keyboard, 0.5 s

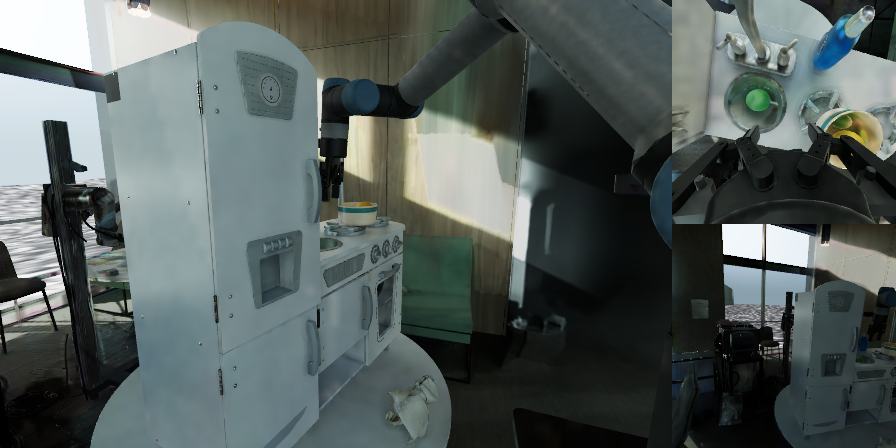R -15 85 926, -7 100 3, 31 -1 95, 75. Camera 207, 0 17 98, 100 1 0

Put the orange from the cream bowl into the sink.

> d51 f10 w72 k2 q11 l8 x9
